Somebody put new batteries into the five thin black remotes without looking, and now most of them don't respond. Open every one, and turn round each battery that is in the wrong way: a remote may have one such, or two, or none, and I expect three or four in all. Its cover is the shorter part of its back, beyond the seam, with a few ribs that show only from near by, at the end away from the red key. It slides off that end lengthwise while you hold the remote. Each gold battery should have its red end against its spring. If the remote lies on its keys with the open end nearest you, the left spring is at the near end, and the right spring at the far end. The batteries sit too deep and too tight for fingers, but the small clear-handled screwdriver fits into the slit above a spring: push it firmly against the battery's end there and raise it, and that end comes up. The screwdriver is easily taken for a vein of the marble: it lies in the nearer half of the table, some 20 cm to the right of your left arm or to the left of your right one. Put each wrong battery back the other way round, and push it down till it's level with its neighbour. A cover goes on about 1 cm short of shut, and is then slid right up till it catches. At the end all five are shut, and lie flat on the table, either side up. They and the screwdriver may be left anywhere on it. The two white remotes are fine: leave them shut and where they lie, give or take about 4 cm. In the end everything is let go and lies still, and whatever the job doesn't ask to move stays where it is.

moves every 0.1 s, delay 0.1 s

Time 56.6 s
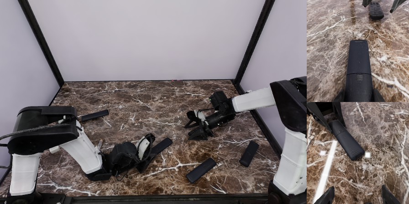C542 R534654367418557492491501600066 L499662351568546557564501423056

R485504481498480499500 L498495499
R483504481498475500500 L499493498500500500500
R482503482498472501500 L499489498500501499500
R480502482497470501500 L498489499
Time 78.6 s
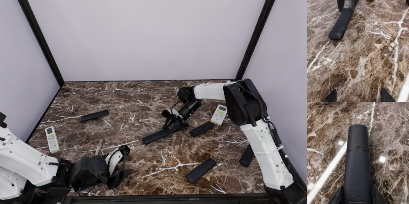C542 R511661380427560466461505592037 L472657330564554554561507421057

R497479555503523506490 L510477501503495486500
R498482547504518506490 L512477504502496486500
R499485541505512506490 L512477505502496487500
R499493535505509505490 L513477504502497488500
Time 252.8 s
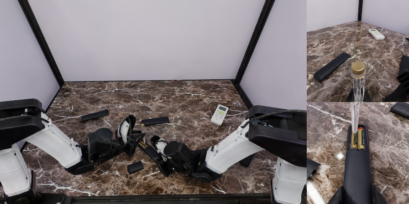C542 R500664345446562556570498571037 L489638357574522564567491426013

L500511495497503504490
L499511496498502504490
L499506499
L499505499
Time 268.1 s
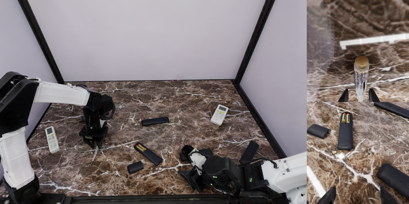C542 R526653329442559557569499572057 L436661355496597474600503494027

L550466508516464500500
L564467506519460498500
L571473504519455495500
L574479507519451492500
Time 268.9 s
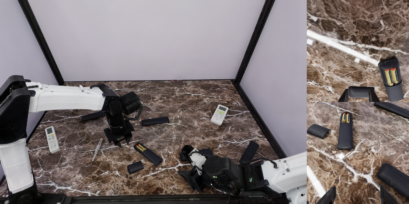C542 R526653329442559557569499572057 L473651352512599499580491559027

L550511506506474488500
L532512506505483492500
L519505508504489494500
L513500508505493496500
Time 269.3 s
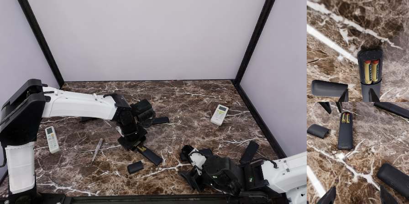C542 R526653329442559557569499572057 L483656351517598503567486573027

L509499507504495497500
L508499506504496497500
L508498506504497497500
L508498506504498497500
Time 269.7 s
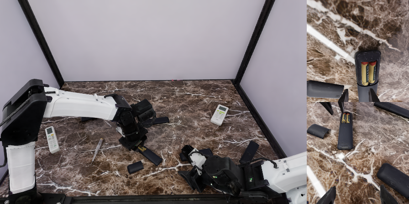C542 R526653329442559557569499572057 L484656352518598504565485574027

L507499504503498498500
L505499503502499499500
L503499501
hold
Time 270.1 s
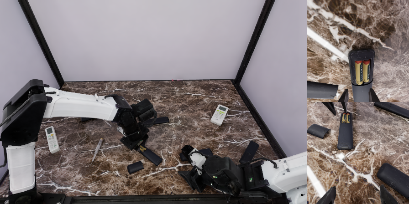C542 R526653329442559557569499572057 L485656353519598506564482575027

hold
hold
hold
hold
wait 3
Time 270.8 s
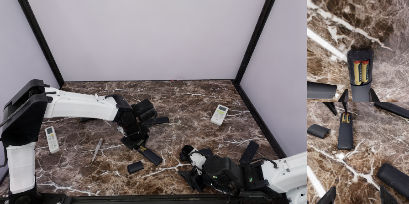C542 R526653329442559557569499572057 L486656353520598507563482575027

hold
hold
hold
L499504499500500500489
L500507499499500500489
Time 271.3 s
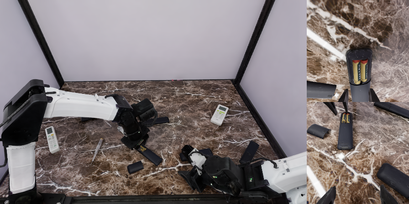C542 R526653329442559557569499572057 L486656353520598507563482575023

L501509499499500500493
L501511499
L502509500
L502507500
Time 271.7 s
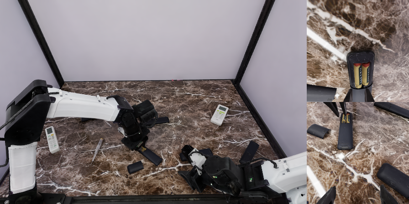C542 R526653329442559557569499572057 L486658353519598506564483575017

L501507500
L501507499499500500500
L500508499
L500508499
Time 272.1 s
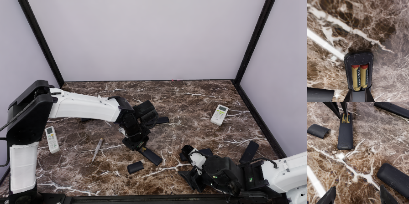C542 R526653329442559557569499572057 L486659353519598506564483575017

L500506499
L500505499500500500500
L500505499
L500506499
L499506499499500501500
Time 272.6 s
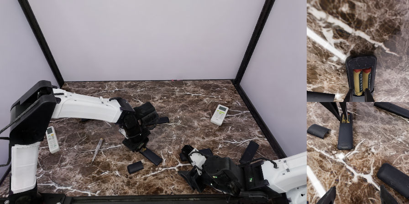C542 R526653329442559557569499572057 L486660353518598506564484575017

L498507499
L498506499
L500500500
hold
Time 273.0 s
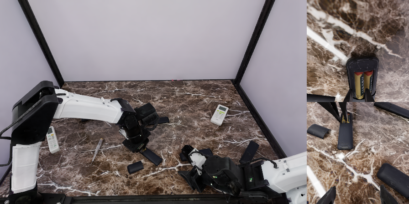C542 R526653329442559557569499572057 L486661353517598505564485575017

hold
hold
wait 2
L499501499500500500495
L499501499500500500495
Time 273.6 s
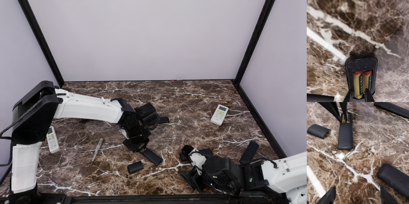C542 R526653329442559557569499572057 L486661353517598506564484575015

L499501499500500500495
L499501499500500500495
hold
hold
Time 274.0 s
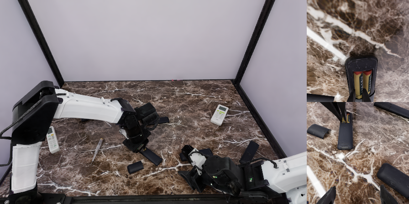C542 R526653329442559557569499572057 L486661353517598506564484575009

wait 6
L499501500500500500495
L499500500500500500495
L499500500500500500495
L499500500500500500508
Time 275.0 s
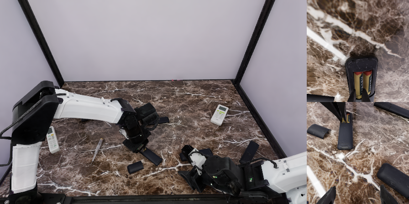C542 R526653329442559557569499572057 L486661353517598506564484575009

hold
L498496499
L498492499
L498487499501500499500
L497483499
L496479498502505499500
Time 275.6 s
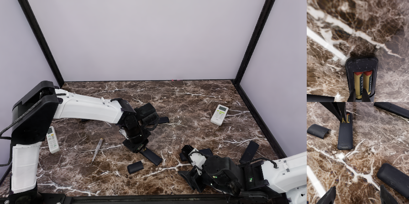C542 R526653329442559557569499572057 L486661353517598506564484575009

L497475497502510499500
L497475497504525499500
L497477496506539500500
L497480496508552501500
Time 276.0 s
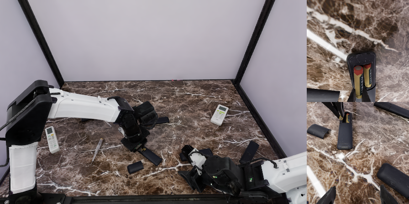C542 R526653329442559557569499572057 L485658352518598506575483564009

L495483496508560502500
L494484497508564501500
L494484498508567500500
L494484500508568499500
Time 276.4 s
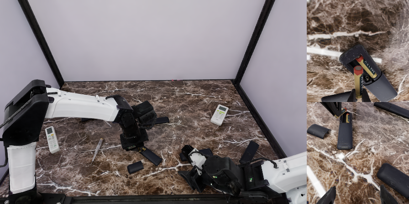C542 R526653329442559557569499572057 L484657349516599501598484514009

L493484503508568498500
L492484506508568497500
L493484507507568496500
L495484507507568495500
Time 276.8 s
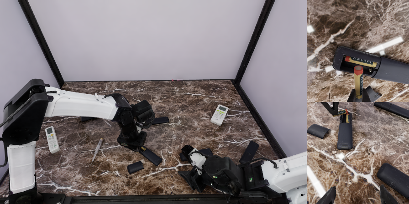C542 R526653329442559557569499572057 L481657349514599497587486453009

L497484508507568494500
L500484510507568493500
L502484512507568492500
L504486513506568491500
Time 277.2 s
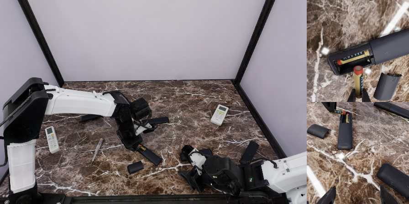C542 R526653329442559557569499572057 L478656350513599493544488411009

L504490512505568491500
L504495511505568491500
L504497510504568491500
L507498511504562490500
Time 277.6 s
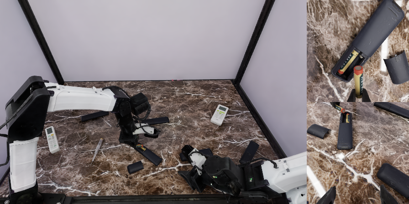C542 R526653329442559557569499572057 L477656353514599490483492402009

L510498513504556490500
L509501510502541491500
L506504507500529494500
L505502504499517495500
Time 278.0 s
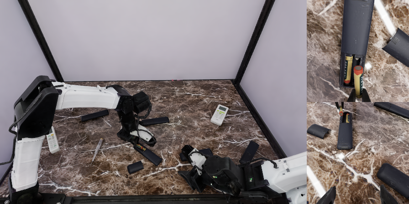C542 R526653329442559557569499572057 L478658355513598487442497418009

L505498504499510496500
L506495505499505496500
L506494505498503496500
L506494505498501496500
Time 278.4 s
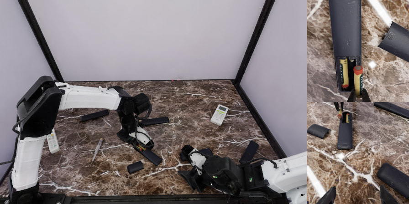C542 R526653329442559557569499572057 L478659355513598486436497423009

L506494505498501496500
L505495504498500497500
L503497502
hold
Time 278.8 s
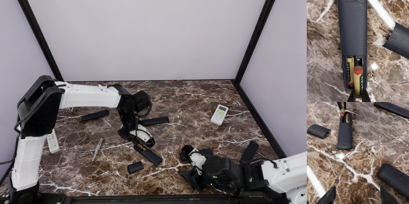C542 R526653329442559557569499572057 L480657357517598486436500423009

L499500498
L499500498
hold
hold
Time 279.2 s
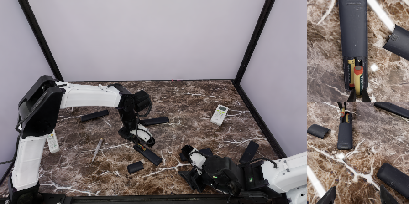C542 R526653329442559557569499572057 L480657357516597484436499424009

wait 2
L500503500
L501505499499500500500
L501507498
L500508498
L499507499499500501500
L499506500
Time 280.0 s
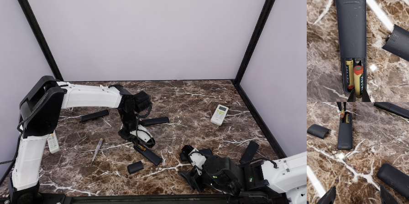C542 R526653329442559557569499572057 L479658356516597483436497424009

L499505500
L499504500
L499502500
L499502500
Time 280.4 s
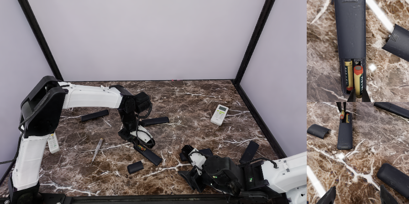C542 R526653329442559557569499572057 L479659356515597483436497424009

L499502500
L499502500
L499502500
L499502500
L499502500
L499502499
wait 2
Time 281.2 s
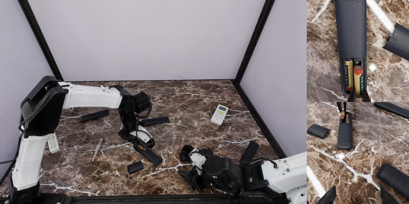C542 R526653329442559557569499572057 L479660356515597483436497423009

hold
hold
hold
L500499500500500501514
hold
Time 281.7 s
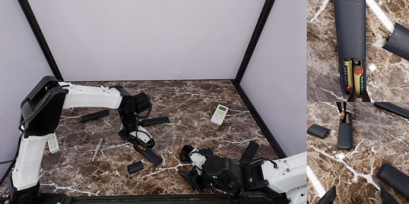C542 R526653329442559557569499572057 L479660356515597483436497424013

hold
L500499500500500501495
L500496500501500500495
L500492500501500500495
